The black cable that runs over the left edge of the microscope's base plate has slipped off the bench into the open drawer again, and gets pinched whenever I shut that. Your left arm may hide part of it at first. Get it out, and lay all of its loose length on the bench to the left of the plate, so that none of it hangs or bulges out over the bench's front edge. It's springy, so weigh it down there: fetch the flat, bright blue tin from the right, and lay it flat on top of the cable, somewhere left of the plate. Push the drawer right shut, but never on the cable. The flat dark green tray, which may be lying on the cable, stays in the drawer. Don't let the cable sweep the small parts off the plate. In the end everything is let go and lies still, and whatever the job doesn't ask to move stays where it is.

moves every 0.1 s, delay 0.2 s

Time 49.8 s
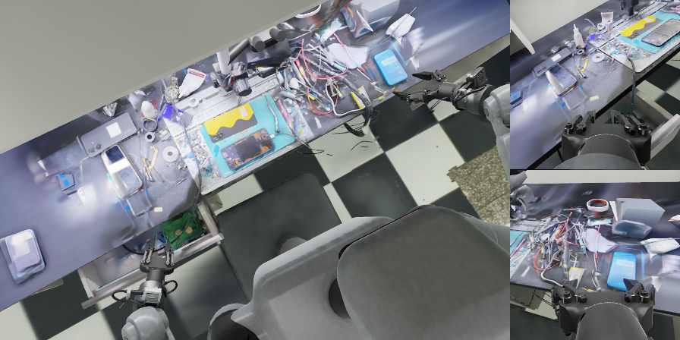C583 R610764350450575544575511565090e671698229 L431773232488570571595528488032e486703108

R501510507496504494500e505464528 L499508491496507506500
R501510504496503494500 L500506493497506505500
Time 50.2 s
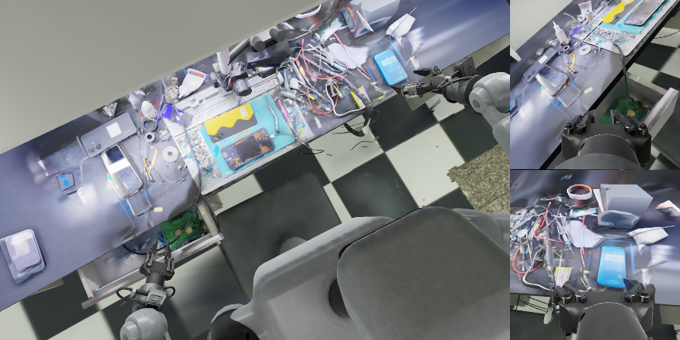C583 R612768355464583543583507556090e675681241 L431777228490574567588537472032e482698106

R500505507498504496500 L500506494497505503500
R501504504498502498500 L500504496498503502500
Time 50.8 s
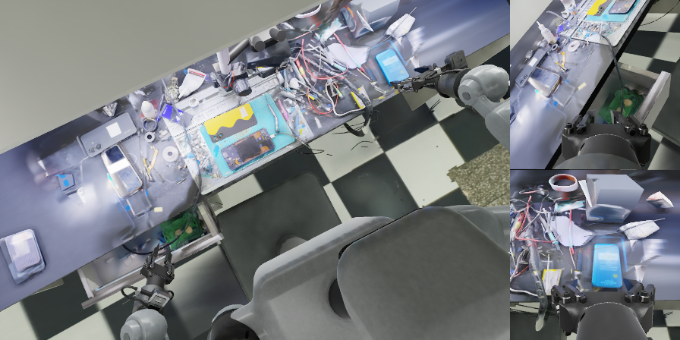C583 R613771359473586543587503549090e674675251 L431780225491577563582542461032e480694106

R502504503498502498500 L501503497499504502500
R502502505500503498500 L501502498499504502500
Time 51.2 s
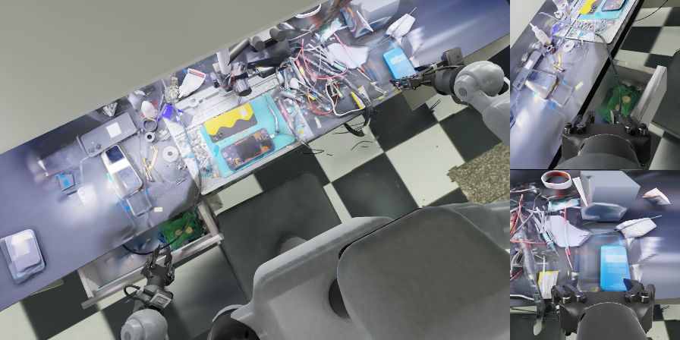C583 R614772361477588542589501545090e674672255 L431781223491578562578544456032e479693106

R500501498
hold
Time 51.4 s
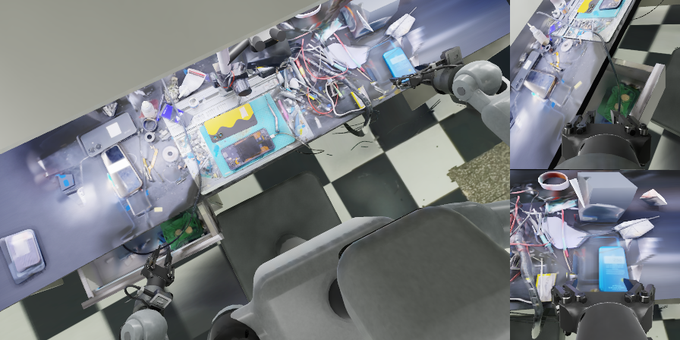C583 R614772362478588543590501544090e673671256 L431781223491578562578544455032e479693106

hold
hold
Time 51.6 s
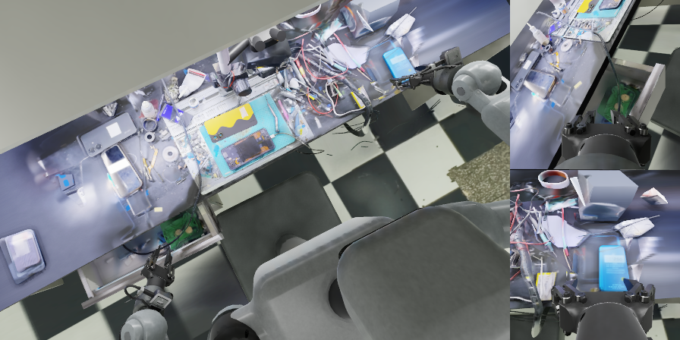C583 R614773361478588542589501545090e673670256 L431781223491578562578544455032e479692106

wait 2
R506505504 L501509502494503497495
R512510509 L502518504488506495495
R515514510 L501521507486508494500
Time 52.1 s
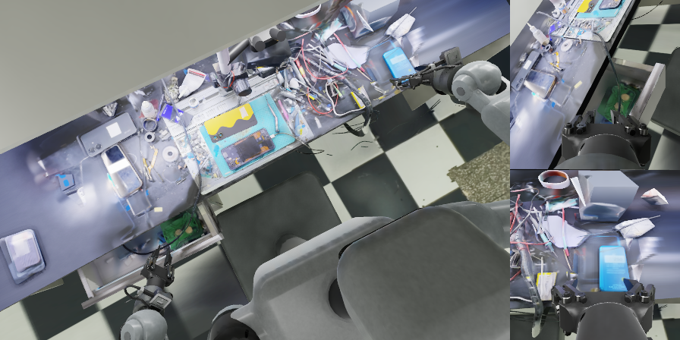C583 R614773361478588543589501545090e673670256 L431782223492580560578543454032e476693106

R514515510 L502523506485509493500
R509514508e496494514 L501523506484509493500
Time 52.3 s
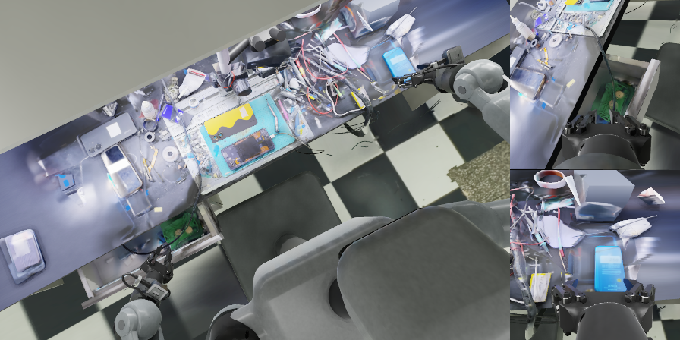C583 R617775364478588543590500545090e673670257 L431786224498585552577535446028e465693109

R505513506e496493514 L501523505484508493500
R500514504 L501523505486507494500
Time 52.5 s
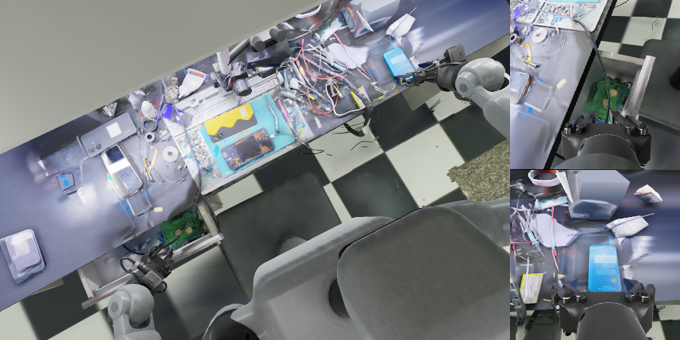C583 R619777366478588543590500544090e673670259 L432791225506591542574524437028e451693116

R498513504 L501523503487507495500
R496512504 L502525503492504497500
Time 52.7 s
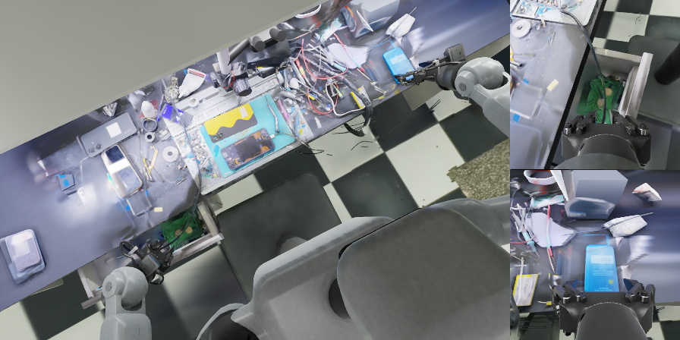C583 R620779367479588543590500544090e672669262 L433795226513594531571513431028e438691124

R497512504 L501527504
R499509503 L505524500
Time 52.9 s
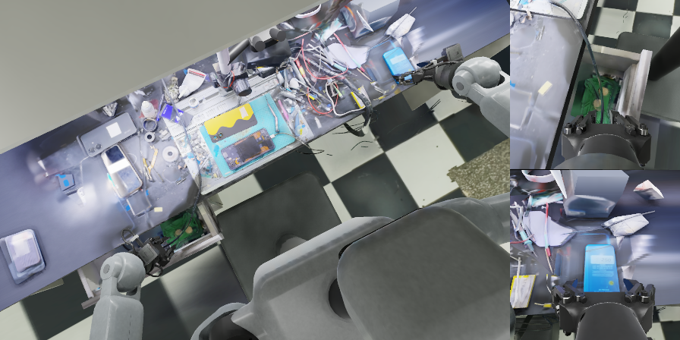C583 R620782368478588543589500545090e671669264 L433800228518596524568505427028e428688133

R500507502 L504517500
R500506502 L503513501
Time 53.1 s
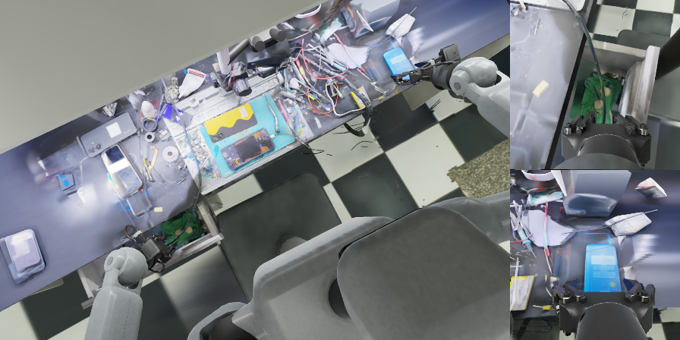C583 R619784369478588542589501545090e671670266 L434805229518596523568504427028e422685140

R499506502 L502512500
R500504501 L500507497
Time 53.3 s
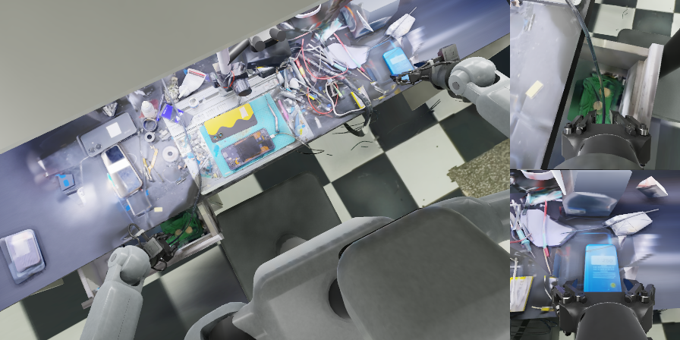C583 R619785369478588542589501545090e670670267 L435809229518596523568504427028e419682145

R501502500e498496504 L504502503
R501502500500500500460e499496503 L500499502500499500472
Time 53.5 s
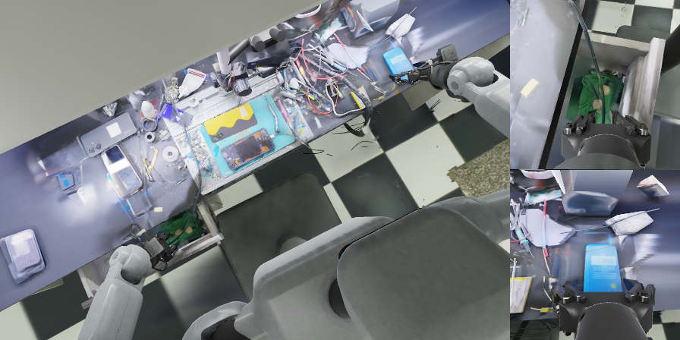C583 R618785370478588542589501545090e670670267 L434811229518596521567504426028e418682146

R501502500499499500460 L501501500500499500472
R501501500499500500466 L502501499500500500484
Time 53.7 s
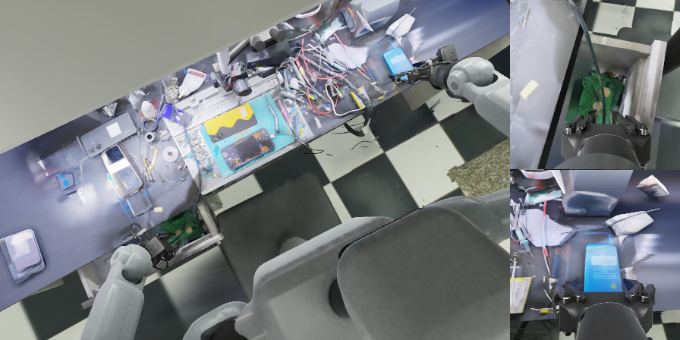C583 R619785370478588543589501545085e670670268 L434811229518596522568504427022e418684145

R500500501500500500477 L502500499500500500495
R499500500500500500477 L502500499500500499495
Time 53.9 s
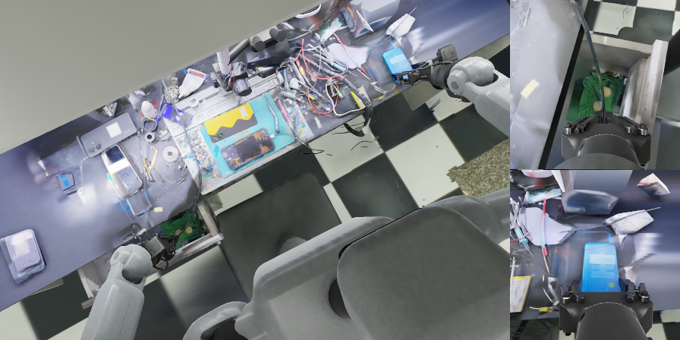C583 R619786370478588542589501545069e670669268 L434811229518596522568504427006e418684145

R499500500500500500477 L501499501500500500495
R499491500 L496487498
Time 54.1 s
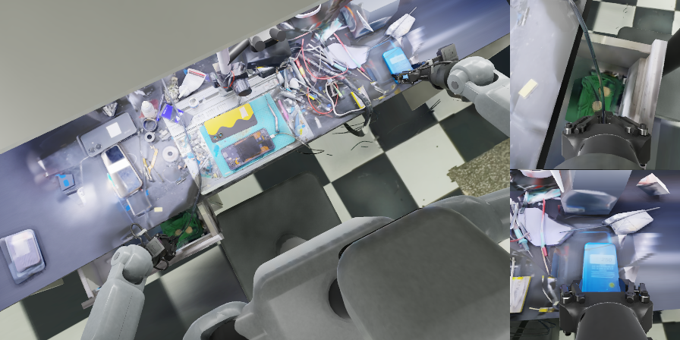C583 R619786370478588542589501545069e670669268 L435811229518596522568504427006e418684145

R498482499 L495475495
R498473501 L490468486498502501495
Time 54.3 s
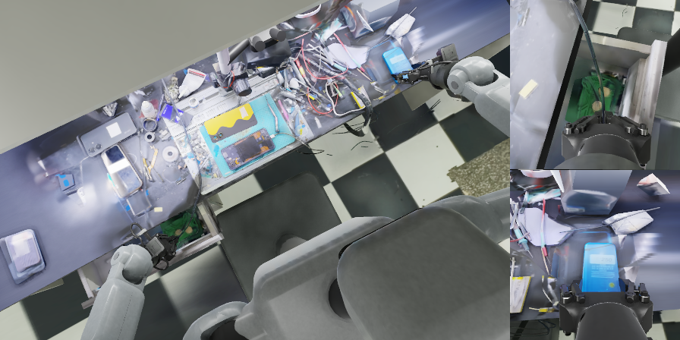C583 R619786369478588542589501545069e670669268 L435810230518596523569504428006e417679149

R499470502 L496464486
R496474502 L496463492499501501495
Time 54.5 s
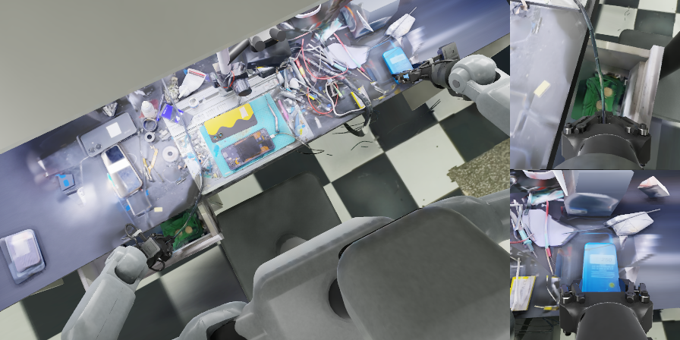C583 R618782369478589541589501545069e670669266 L433804229518596523569504428006e412661160

R493478502502499501490 L501464495498501501495
R492482500 L503467497
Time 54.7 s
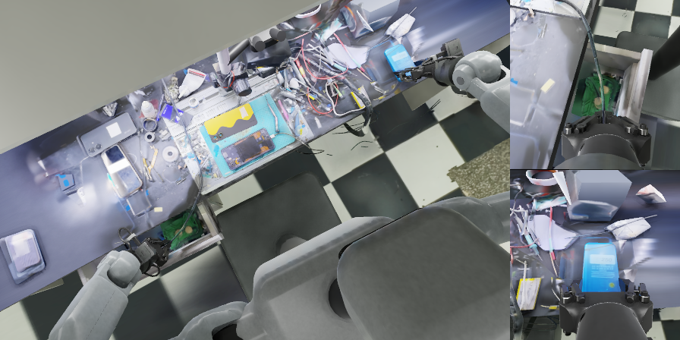C583 R618777369478589541589501545069e671668264 L432796226518596522569504427006e413648166

R491484499501496501490e500489498 L503467498499501500495
R488485498501493501490e499487499 L504466497
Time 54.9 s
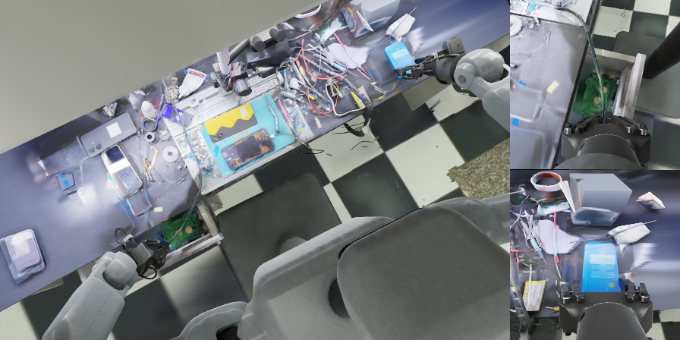C583 R616773368478588542589501546069e671668263 L432789225518596521568503427006e416639168

R490489496501491500490 L504464498499501500495
R495494497501495500490 L503478498
